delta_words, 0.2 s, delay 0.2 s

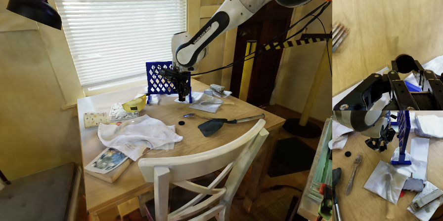R 65 412 893, 1 100 4, -45 -3 89, 30. Camera 470, -3 48 88, 100 6 0

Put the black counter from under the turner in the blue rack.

R left 10 up 63 away 7 tipaway 17 ccw 9 tipright 12 close 29
